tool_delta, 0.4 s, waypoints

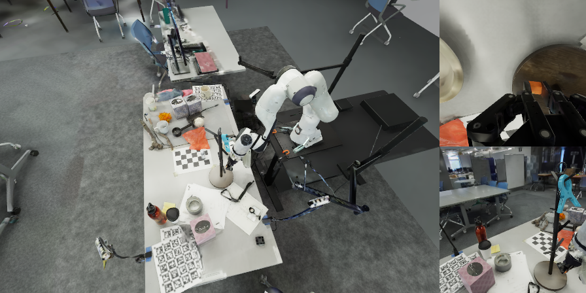R 55 1232 653, -27 96 2, -11 -1 -99, 20. Camera 1298, 0 83 55, 100 0 0

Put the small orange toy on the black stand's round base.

R501502521503499505480
